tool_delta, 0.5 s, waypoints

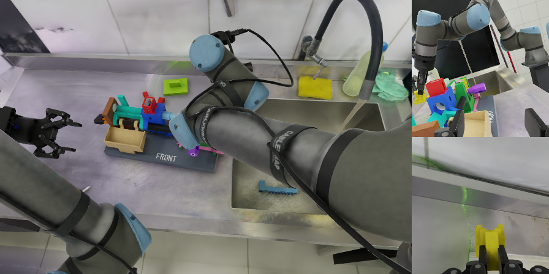R 72 649 575, 30 81 51, 94 -35 0, 15. L -387 617 345, 99 2 -16, -16 27 -95, 67. Camera 1020, -4 88 48, 100 4 0

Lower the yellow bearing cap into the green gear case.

R498488436494510429485 L500500500500500500499
